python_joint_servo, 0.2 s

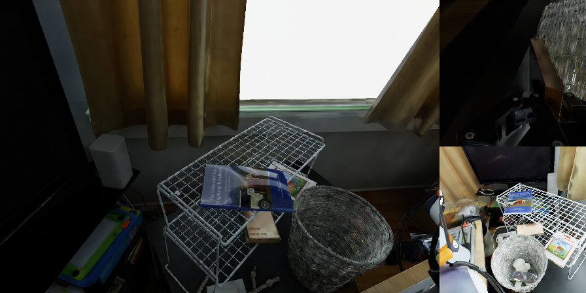R joints -66 86 -6 -84 44 103 -88, 227 -261 47, 32 85 -43, 15 40 90, 15. Camera 26 450 871, 73 -30 -61, -34 -94 5
arm.servo_j([-1.144, 1.494, -0.104, -1.463, 0.772, 1.804, -1.530])
arm.gripper.move(0.015)

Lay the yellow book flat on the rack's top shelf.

arm.servo_j([-1.132, 1.280, -0.123, -1.694, 0.744, 1.838, -1.560])
arm.gripper.move(0.000)
